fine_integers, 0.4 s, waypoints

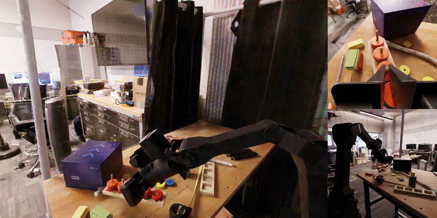R 489 131 111, 76 5 -64, 7 -100 0, 4. Camera 158 447 480, 54 -80 -25, -83 -56 -1
48859,13126,11092,-28200,-976,-13130,400

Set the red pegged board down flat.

48838,13109,9200,-28165,-958,-13024,0
